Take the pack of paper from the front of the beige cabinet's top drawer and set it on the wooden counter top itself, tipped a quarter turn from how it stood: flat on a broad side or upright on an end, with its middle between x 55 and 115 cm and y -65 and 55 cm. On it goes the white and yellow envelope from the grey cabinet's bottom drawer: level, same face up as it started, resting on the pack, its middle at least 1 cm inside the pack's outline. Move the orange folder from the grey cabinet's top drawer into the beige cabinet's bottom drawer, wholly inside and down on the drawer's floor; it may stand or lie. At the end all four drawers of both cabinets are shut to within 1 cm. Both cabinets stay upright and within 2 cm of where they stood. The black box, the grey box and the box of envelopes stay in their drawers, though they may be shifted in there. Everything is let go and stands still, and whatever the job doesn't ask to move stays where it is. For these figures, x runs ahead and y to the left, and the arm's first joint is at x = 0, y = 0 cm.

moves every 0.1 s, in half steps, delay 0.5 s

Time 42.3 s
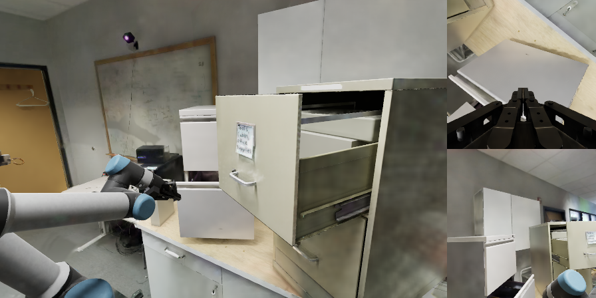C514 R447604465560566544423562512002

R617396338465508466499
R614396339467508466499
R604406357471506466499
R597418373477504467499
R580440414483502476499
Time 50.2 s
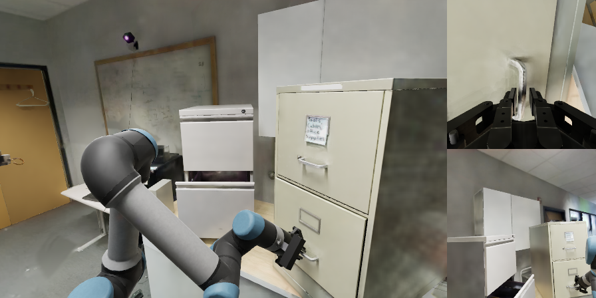C514 R556634414565565540445576465018

R503496505
R503496505
R503496503
R503496503
R501496503
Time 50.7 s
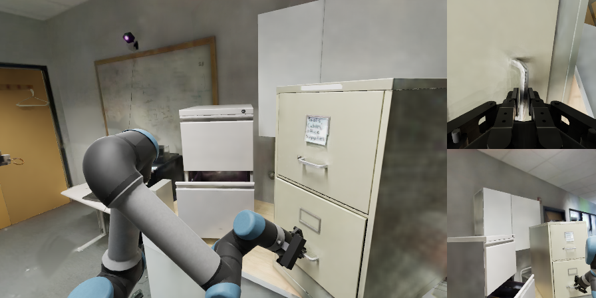C514 R557634415565564540446577466013

R497496501
R487496496
R474496490
R450496478
R432496468
R407496456
R389496446
R369496435
R355496429
R348496424
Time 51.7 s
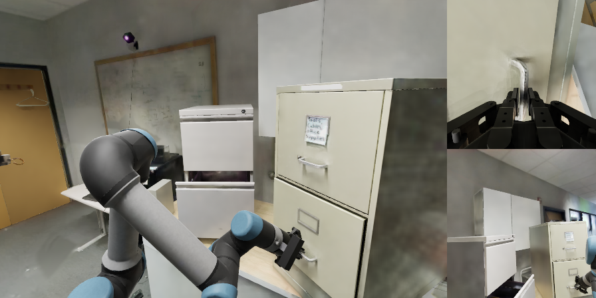C514 R554634413565564540445576466013

R346496424
R355496429
R367496435
R389496446
R407496456
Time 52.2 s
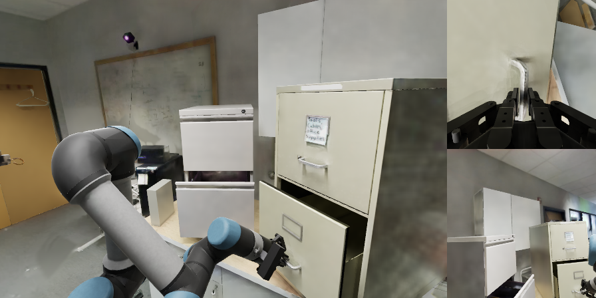C514 R535634404565565540445576466013

R431496467
R448496477
R468496488501498498523
R481496494501498498523
R490496499501498498523
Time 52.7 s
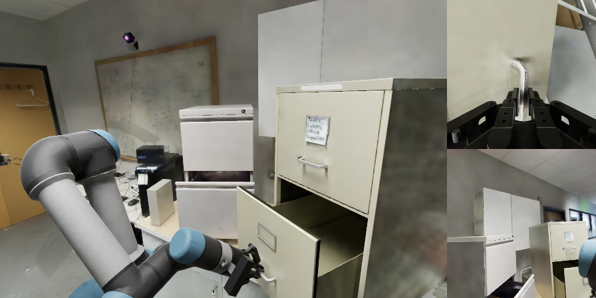C514 R515633393565565540445576466013

R494496500501498498523
R497496501500500500517
hold
hold
hold
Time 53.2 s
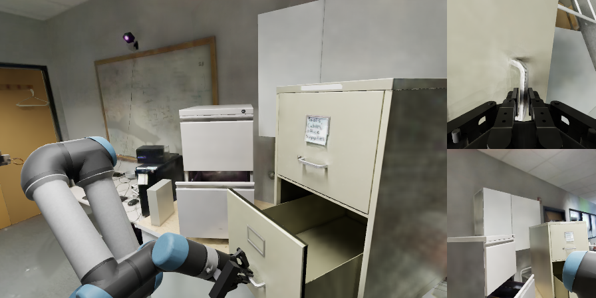C514 R509633390565564540445576466020

hold
hold
hold
R488486492
R476474484
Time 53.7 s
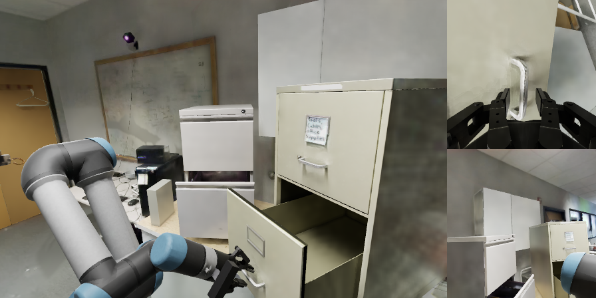C514 R509633390565564540445577466036

R454444494498496499500
R437418507500492500500
R425394545501486498522
R418380581501482498522
R416374612503478497522
R418372633504474495522
R419372649506472495511
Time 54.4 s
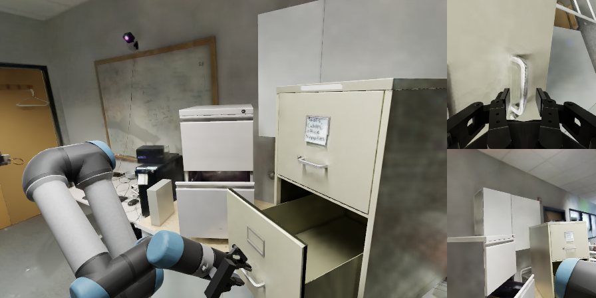C514 R506630390565565540445576465036

R421374655506470494500
R424374659508468494500
R426372661508466494500
R432372663511464493500
R438370663513462493500
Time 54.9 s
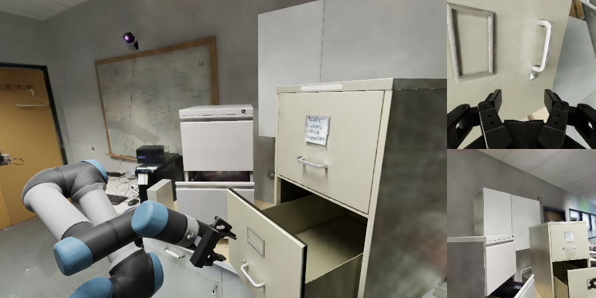C514 R494613401561564547450577461058

R445370665514462494500
R451370667514460494500
R455370668516462495500
R459370669517462493500
R463372671517462493500
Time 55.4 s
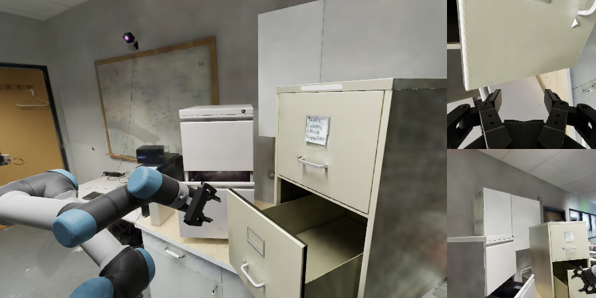C514 R483594425554560559459580456058

R464374673517462493500
R466376674517464493500
R467376676518464491500
R467378678518466491500
R468380679519466491500
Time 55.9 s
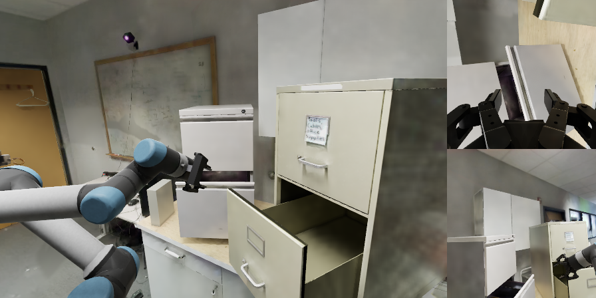C514 R476575450542553573470584455058

R468380679519468491500
R468382681519468491500
R468384679519470491500
R469386677519470491500
R471400659518474491500
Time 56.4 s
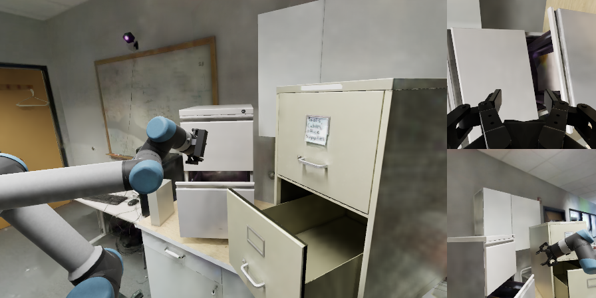C514 R471556476529545584482589459058

R474412641515476492500
R483440600512484495500
R490462564508488496500
R495480536505494497500
R498490518
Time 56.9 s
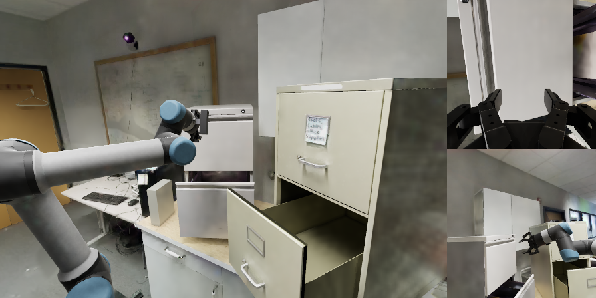C514 R466536505516534593493594466058

R499496508
R501500504
hold
hold
hold
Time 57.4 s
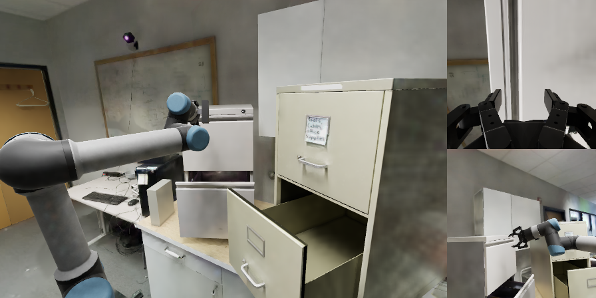C514 R463529516510529595498596471058

hold
hold
R502496513513500500500
R502492526523500499500
R504488541539500498500
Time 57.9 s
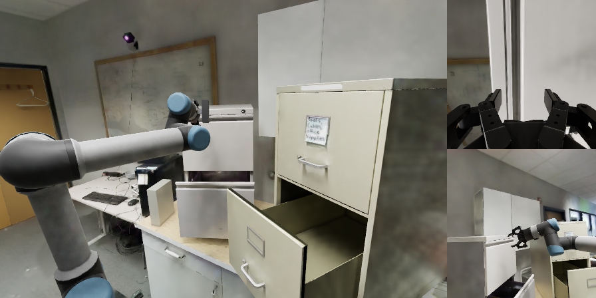C514 R463529517510529595498596471058

R502486553549500497500
R502484559558498495500
R501484563563498495500
R501484563560498496500
R502486561560498496500
R501488563547498496500
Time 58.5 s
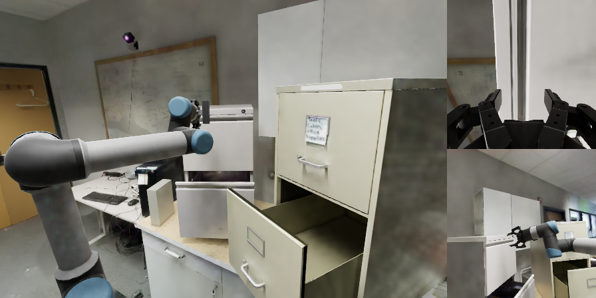C514 R464527520510520597499598480058

R502490566537500497500
R502494561521500498500
R503496558513500500500
R503496543506500500500
R502496528
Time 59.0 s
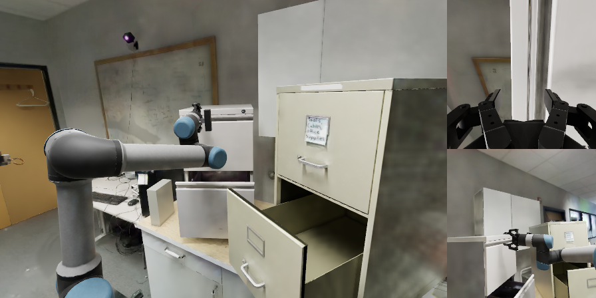C514 R464524529510490599502599510058

R501490517
R501484509
R501478504
R501476503
R501478496
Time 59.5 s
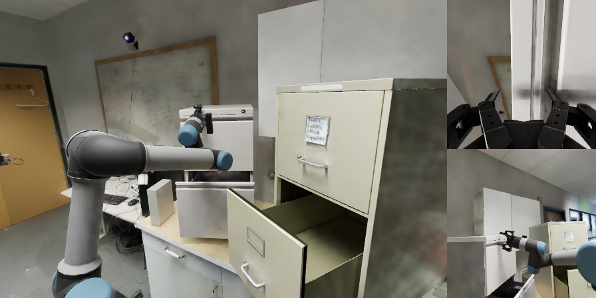C514 R465523538509478597502597522058

R501480492
R498480479
R498480468
R496480455
R495480442
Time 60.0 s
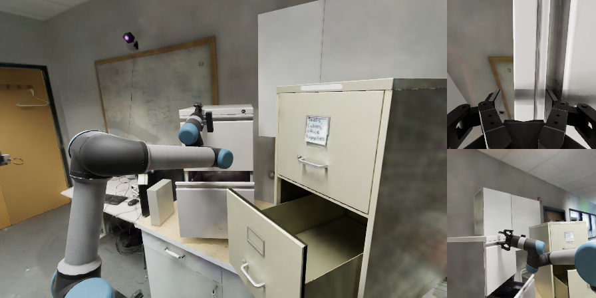C514 R465522540509478597502598522058

R494480433
R493480429
R494480433
R495480437
R495480448
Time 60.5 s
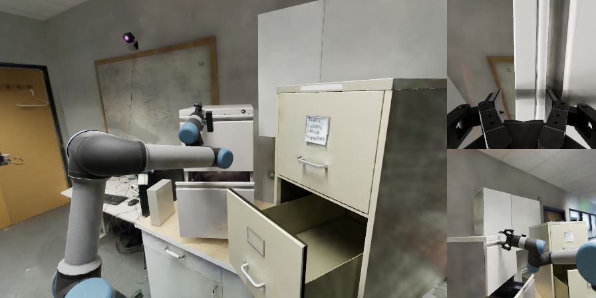C514 R465522537509479597501598521058

R495480456
R496494467
R497510476
R498512480
R499514485
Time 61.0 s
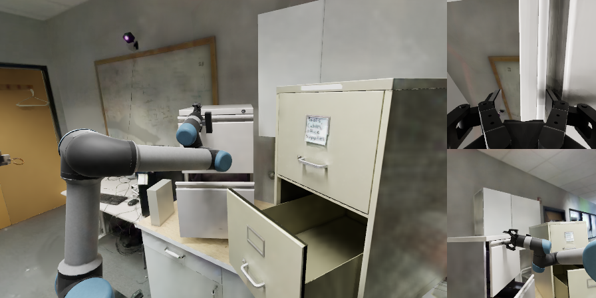C514 R464522530508479597501598521058

R498510461
R495506437
R490496426486498483500
R484488424472494468500
R481480448458488449500
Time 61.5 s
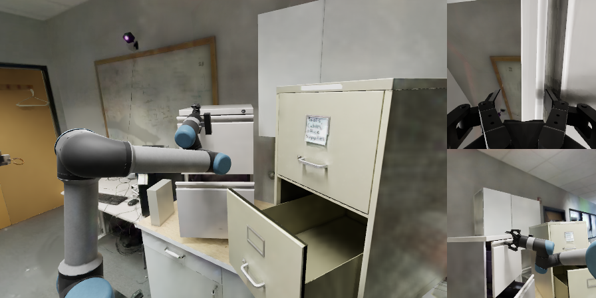C514 R464523526509478597502598522058

R479474472447484435500
R480472496443480427500
R481468513444476426500
R482468524443474423500
R484470531443472421500
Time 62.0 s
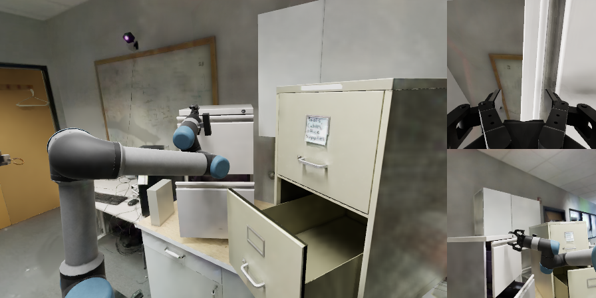C514 R463523518507482598508598518058

R484474537442468419500
R483478539438466417500
R485486541436462417500
R488494544432460416500
R490504545432458417500
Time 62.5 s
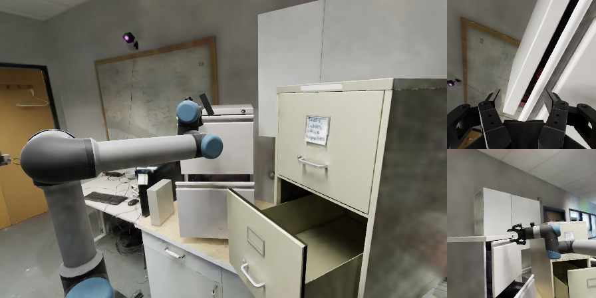C514 R461520518496511599542590492058

R494512546430456417500
R496520545431456419500
R499524544432456422500
R499524537440460433500
R499522531449466442500
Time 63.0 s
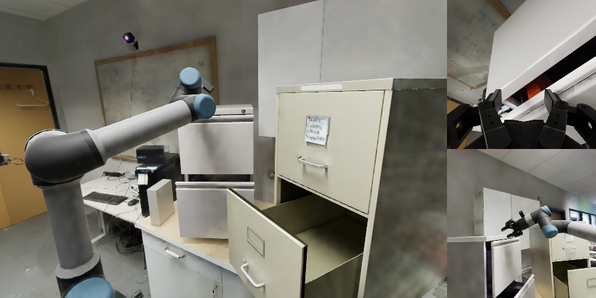C514 R460516526492548587581555477058

R498518520465476459500
R498512512477484474500
R498508506488492486500
R499504502494496494500
hold
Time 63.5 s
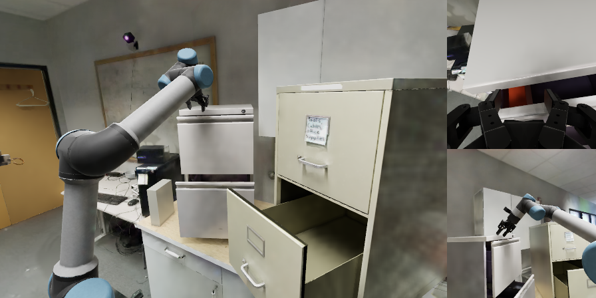C514 R460519532499574567597516484058

hold
hold
hold
hold
hold
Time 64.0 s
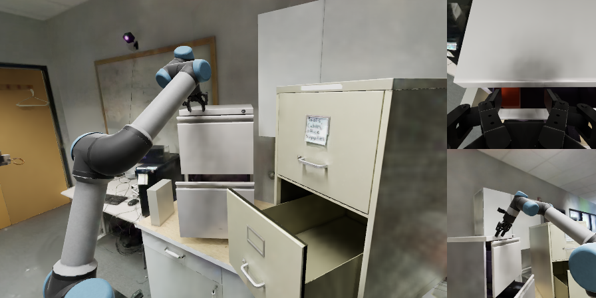C514 R460520535505581558600500491058

R500518506498500499500
R501536511
R501548511
R499554508
R499540496
R497526484
R496514473
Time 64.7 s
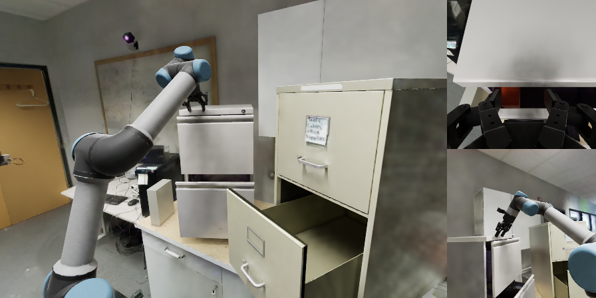C514 R460521535505582557600500492058

R496504467
R497500444498500499500
R495500423496500501500
R491502388493500502500
R490502358491502501500
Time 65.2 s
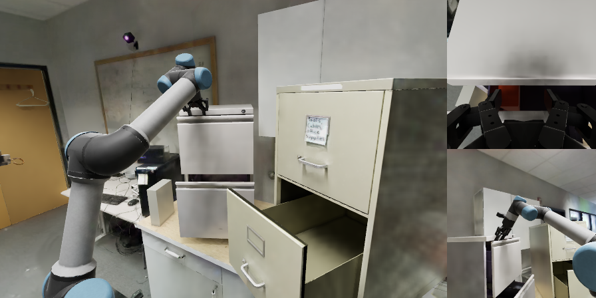C514 R460528535505582557600500492058

R489502337491502501500
R487500324489502501500
R487500317489502501500
R486500313489500501500
R486502313489500501500
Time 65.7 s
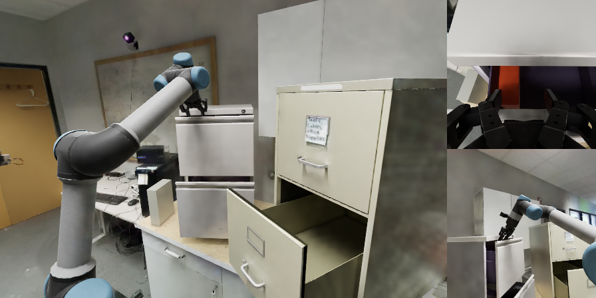C514 R459528525505583555600499492058

R487502311489500501500
R486502319491500501500
R485502328491502501500
R487502357494502500500
R489502383494502500500
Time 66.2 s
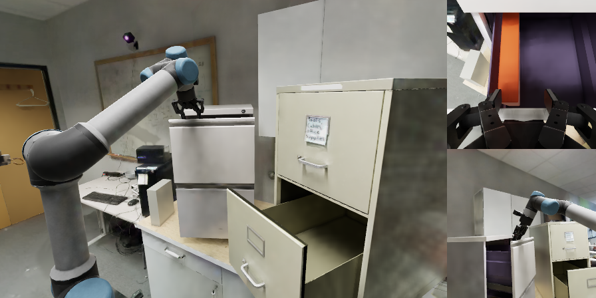C514 R457528499505586551600500492058

R492490439
R497476484497500503500
R497486541496500513500
R499498584495500523500
R495522614494500532500
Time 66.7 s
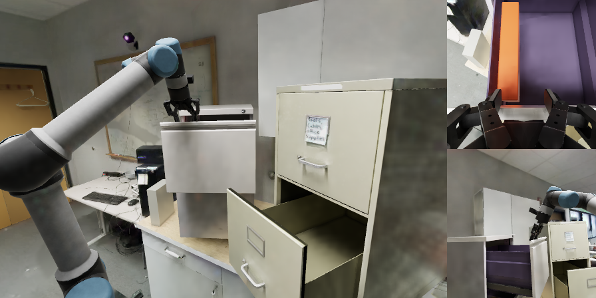C514 R455528476504588547600500492058

R494542630492498539500
R493550622492498537500
R493550609494498534500
R494538578497500524500
R494524551497500516500
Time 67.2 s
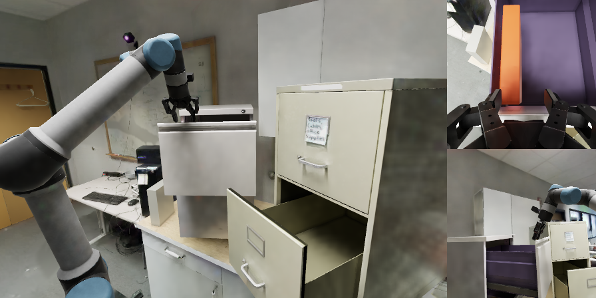C514 R455527477499589545600505492058

R497514529499500510500
R498506514
R498502506
hold
hold
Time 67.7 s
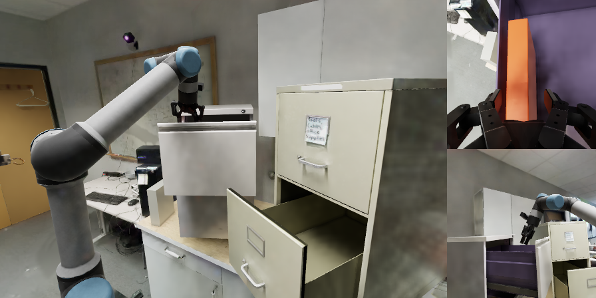C514 R454533493483589542597522492058

hold
hold
hold
R502512520499500504500
R506526540495500509500
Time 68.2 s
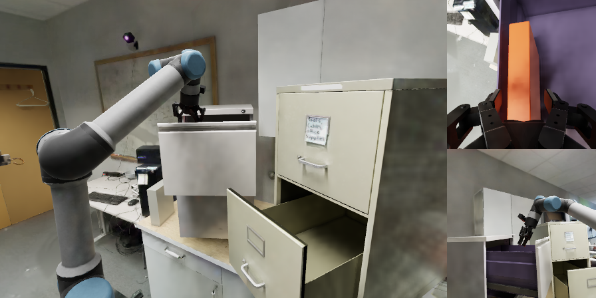C514 R454534495481589541597524492058

R506538546494500513500
R506546548494498513500
R501550536497498510500
R498552525498498508500
R499550516
R500550513
R506540508499500504500
R509530505500500506500
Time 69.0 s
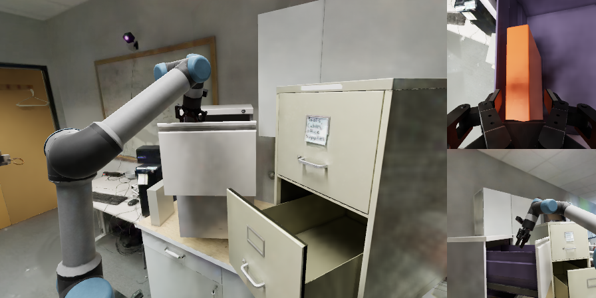C514 R454538499477589540596528492058

R525520502501500515500
R540514498503500522500
R554514496503500530500
R565512493502500534500
R569512493503502537500
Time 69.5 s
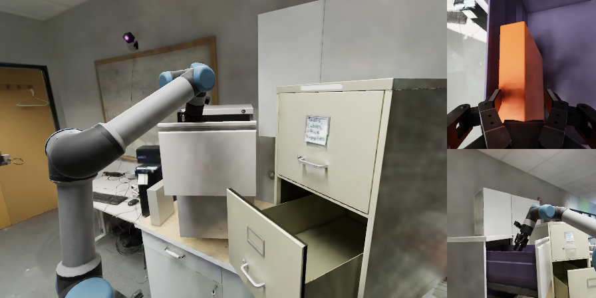C514 R455545502474589539595531492058

R572510491502502539500
R561496488503502530500
R549482486502500521500
R522476490500500513500
R500476494500500506500
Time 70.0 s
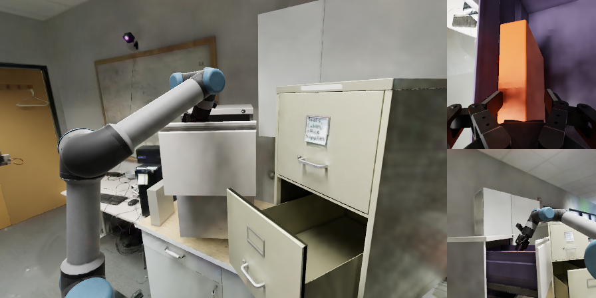C514 R460547503464584540590542493058

R483494493499500491500
R476514490498500479500
R476526490497500463500
R480532491496500453500
R483538495496500453500
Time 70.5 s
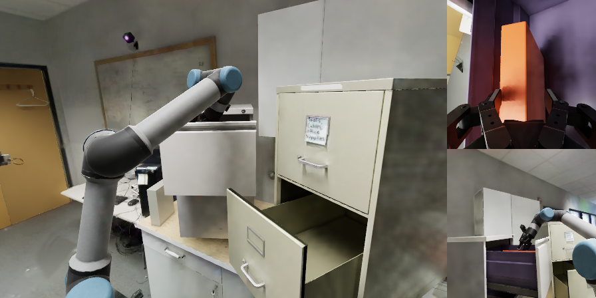C514 R467545501452578541583555493058

R485540495497500457500
R486540498498500466492
R488538498498500474492
R490528499499500485460
R494520498499500491460
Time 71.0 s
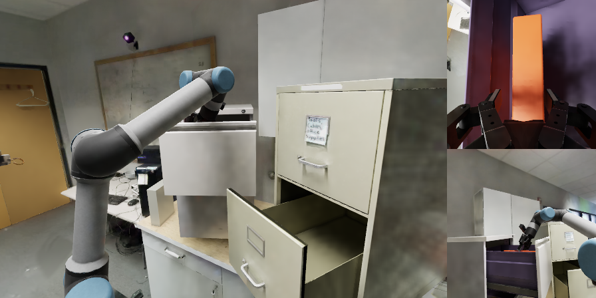C514 R464548500464585540591542492058

R496512499499500496460
R497506497499500497460
R499504497501500498461
R499504497500500500460
R499504497500500500460
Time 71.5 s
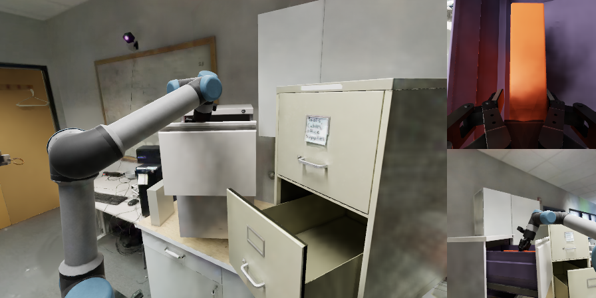C514 R463553500477589539596528492050

R499504497
R499504497
R501504498
R501504498
R501504498
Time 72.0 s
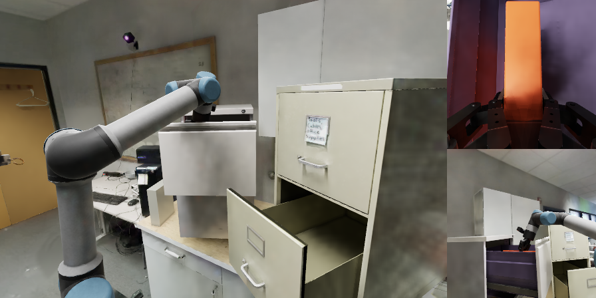C514 R463553500478589539596527492040

R501504498
R501504498
R501504498
R501504498
R501504498
R501504498
R501504498
R506480500
R514458502
R525430506500504500490
R533408508500506500490
R556382509502526501490
R575360509506546502490
R592344500509568505490
R604332491515586507490
R601326465519596512490
R595324444524602516490
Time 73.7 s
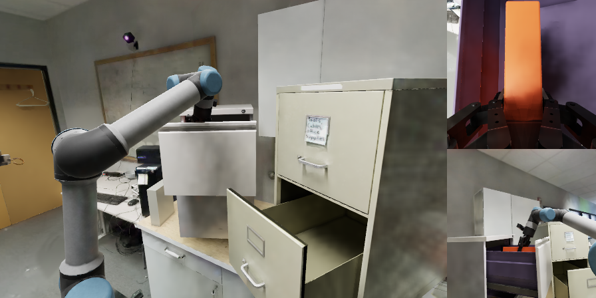C514 R465546501478589539596528491040

R584328413529602520490
R573334389531600520490
R562346364531594520490
R551354346532588519490
R543366331532584519490
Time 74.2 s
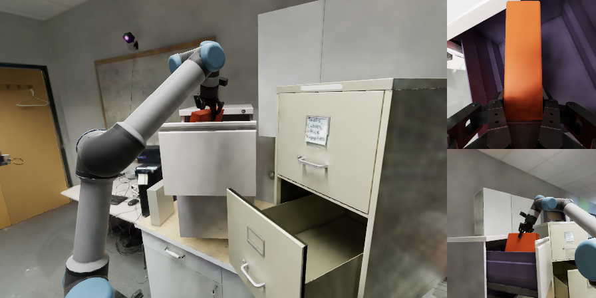C514 R478524501490587549586532460040

R536376320531582516490
R533390311529580515490
R530402306525578514490
R530424300519578514490
R531440296515576513490
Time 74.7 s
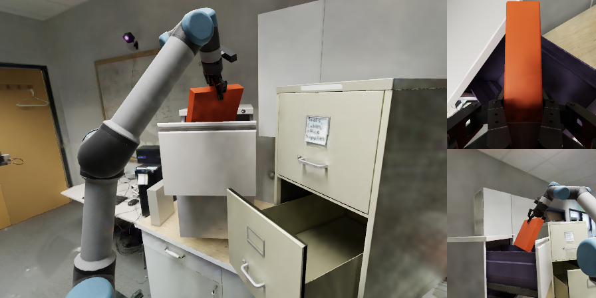C514 R490499482511578562549549429040

R536470293504576514490
R541492293496574513490
R550530302484574518490
R560560309474572521490
R569596335466572527490
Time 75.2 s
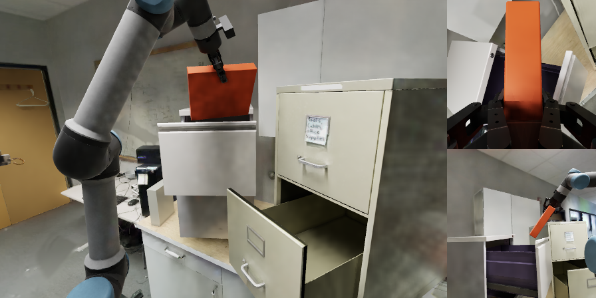C514 R495485456529572563517561423040

R579624357461572530490
R583648384457570530490
R587664406456570532490
R586676427455568530490
R586682441455566528490
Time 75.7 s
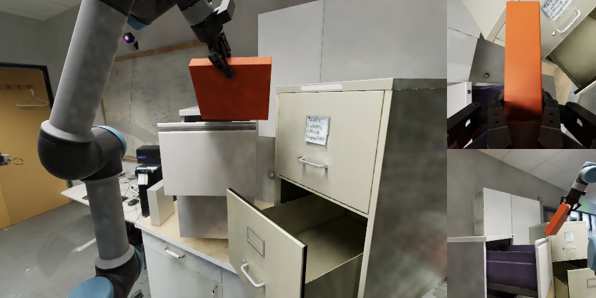C514 R504488424544579543477556420040

R585688451456564526490
R584692460459562525490
R578694466459558523490
R575698469462556521490
R566702477465548518490
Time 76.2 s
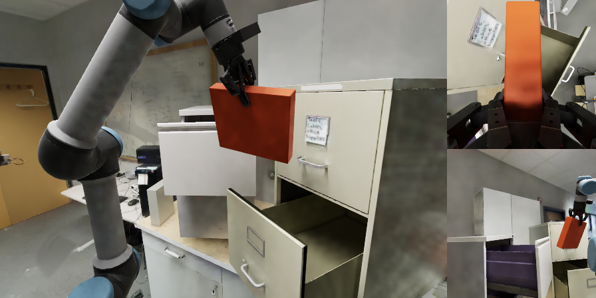C514 R515509409540591512444534424040

R558704483470540516490
R547704492478528510490
R538702499486518506490
R532702506492510504490
R529700509496504501490
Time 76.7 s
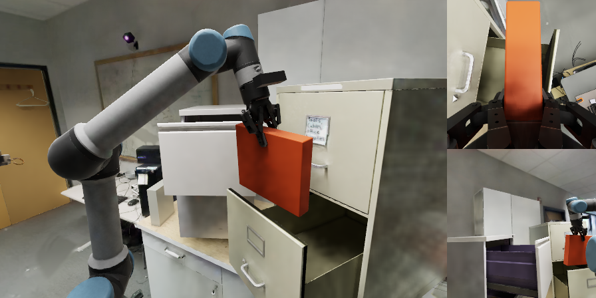C514 R528538403526595481419510442040

R526698510
R524694512
R520672510
R516652509
R513622506
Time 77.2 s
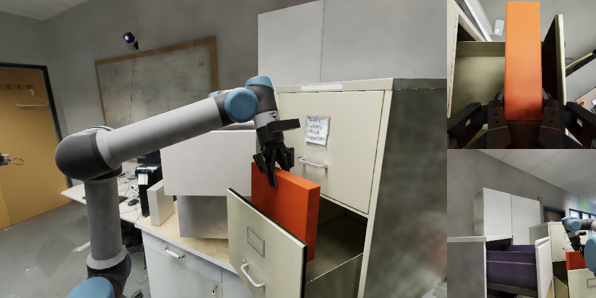C514 R535568402516593468412499453040

R509596505
R508574502
R506560502
R504540501
R502526501
